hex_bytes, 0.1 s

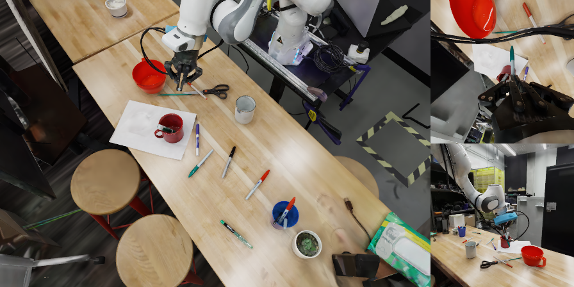R -125 788 627, -26 92 -30, 96 26 -5, 8. Camera 962, 0 89 46, 100 0 0

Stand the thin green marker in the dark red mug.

70B7CC8147C970E8D4FFF
